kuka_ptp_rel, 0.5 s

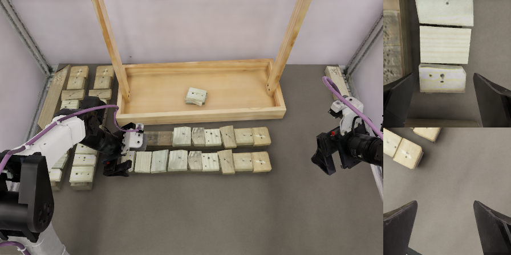R joints -18 73 65 -48 -31 -39, 312 -332 197, 60 35 -72, 51 -86 0, 80. L joints -4 107 73 -51 37 83, 344 205 60, 0 -61 -79, -100 -2 1, 84. Camera -20 6 875, 51 1 -86, 1 -100 -1

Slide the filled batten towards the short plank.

R: GRIP(80.0)
L: PTP_REL {A1 4.65, A2 1.21, A3 0.75, A4 -2.24, A5 -5.73, A6 3.06}
L: GRIP(44.5)
